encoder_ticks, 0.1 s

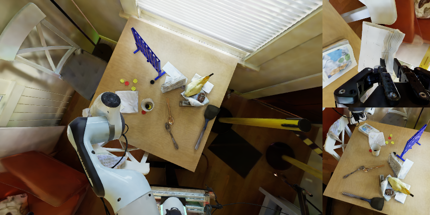R joints 20 40 15 -78 36 112 -14, 542 506 251, -35 58 -73, -38 63 68, 21. Camera 618 122 962, 6 1 -100, 7 -100 0
2275,2498,2214,1160,2461,3322,1886,21

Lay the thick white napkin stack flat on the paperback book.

2327,2661,2214,1340,2430,3316,1910,0
